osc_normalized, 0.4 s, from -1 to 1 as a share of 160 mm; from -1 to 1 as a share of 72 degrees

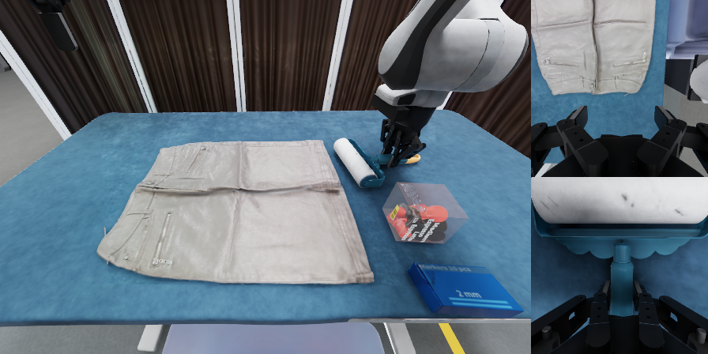R 551 -314 22, -1 2 -100, 98 19 0, 27. L 331 253 310, 0 1 -100, -100 -3 0, 85. Camera 84 -10 361, 74 4 -67, 5 -100 -1

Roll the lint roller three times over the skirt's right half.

[-0.074, 0.115, 0.347, -0.022, -0.006, -0.081, 1.00, 0.000, 0.000, 0.000, 0.000, 0.000, 0.000, -1.00]
